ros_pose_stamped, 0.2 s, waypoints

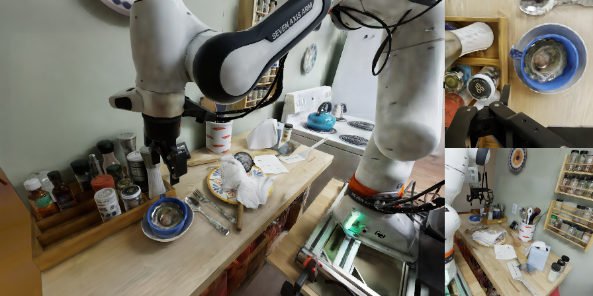R 378 484 202, 14 1 -99, -99 -1 -14, 88. Camera 21 644 473, 62 -63 -46, -70 -72 4
pose: {position: {x: 0.3779, y: 0.4838, z: 0.2024}, orientation: {x: -0.708, y: 0.703, z: -0.046, w: 0.051}}
gripper: {position: 0.0880}

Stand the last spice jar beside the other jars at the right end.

finished: true
